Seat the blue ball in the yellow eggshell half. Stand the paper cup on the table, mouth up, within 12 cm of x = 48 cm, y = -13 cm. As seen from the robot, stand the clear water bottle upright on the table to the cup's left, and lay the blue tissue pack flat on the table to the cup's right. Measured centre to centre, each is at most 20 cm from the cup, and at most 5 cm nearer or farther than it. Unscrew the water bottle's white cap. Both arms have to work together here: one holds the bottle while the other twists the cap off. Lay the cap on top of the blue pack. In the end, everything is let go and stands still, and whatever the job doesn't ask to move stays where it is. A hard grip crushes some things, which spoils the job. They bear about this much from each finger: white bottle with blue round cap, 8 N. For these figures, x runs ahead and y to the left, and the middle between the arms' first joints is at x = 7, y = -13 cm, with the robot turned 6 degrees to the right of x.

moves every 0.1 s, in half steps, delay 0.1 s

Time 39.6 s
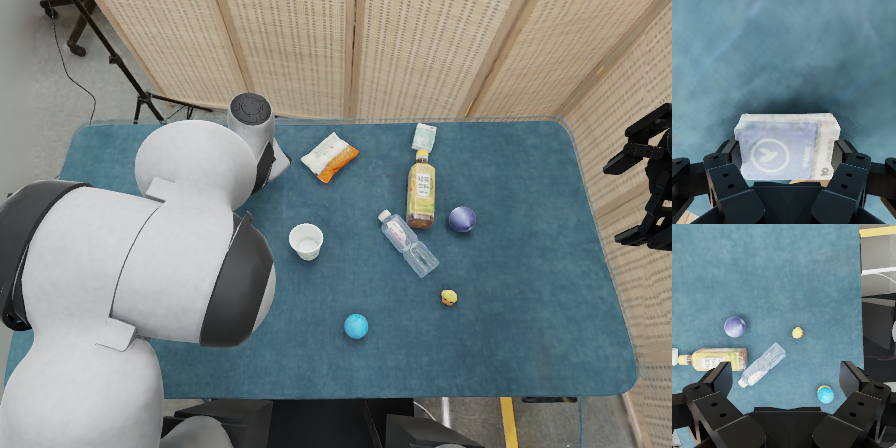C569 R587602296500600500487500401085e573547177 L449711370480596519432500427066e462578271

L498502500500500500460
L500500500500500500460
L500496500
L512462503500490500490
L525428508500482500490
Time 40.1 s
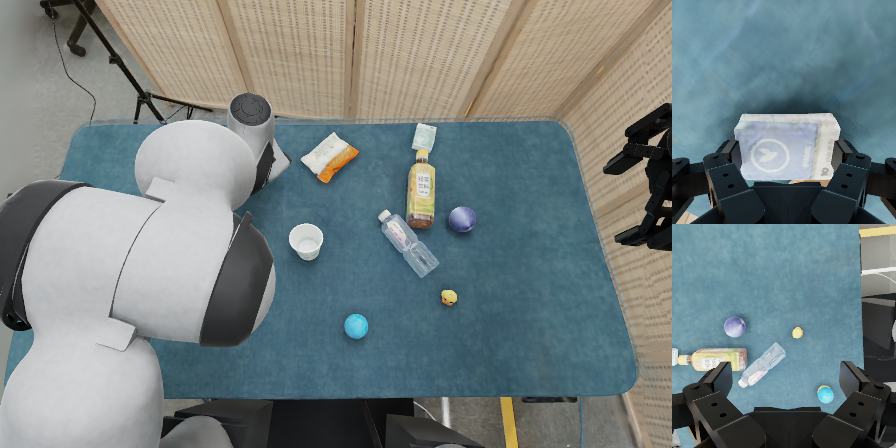C569 R587602296500600500487500401085e573547177 L449711370480596518433500426066e463577270

L545426508498472500490
L554454503498464500490
L551488493500462502490
L552492485500462502490
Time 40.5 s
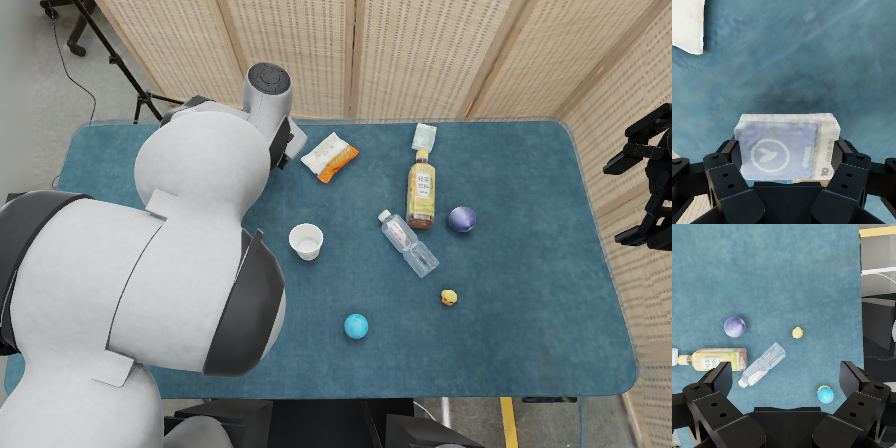C569 R587602296500600500487500401085e573547177 L458699371477596513451500413066e466574265

L551490471500462502490
L550492465500462500490
L550498461500464500490
L550498459500464500490
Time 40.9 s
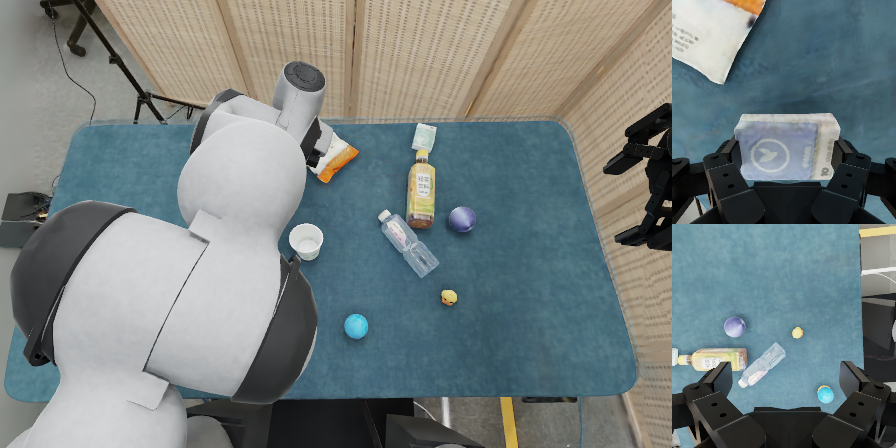C569 R587602296500600500487500401085e573547177 L469698365473596506478500402066e473574262

L550496459500462500490
L552496459500462500490
L550496459500462500490
L550496459500462500490
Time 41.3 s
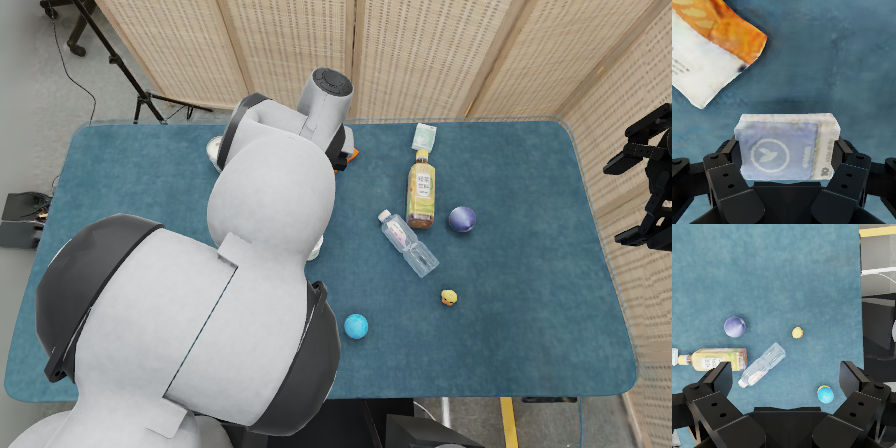C569 R587602296500600500487500401085e573547177 L480698356473596498507500400066e478574258

L552496459498462500490
L552496459498464500490
L552496461500464500490
L552498459500462500490
